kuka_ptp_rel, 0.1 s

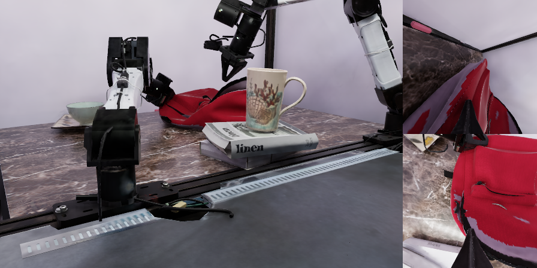R joints 54 115 106 -57 15 24, 340 -54 164, 45 16 -88, 38 -92 3, 0. L joints -26 162 143 -8 38 -51, 590 -3 83, 36 -86 -35, -22 -45 87, 0. Camera -552 563 269, 83 -49 -25, -51 -86 -1

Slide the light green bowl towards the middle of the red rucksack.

R: PTP_REL {A1 -0.28, A2 -0.70, A3 -0.79, A4 0.12, A5 -0.18, A6 0.07}
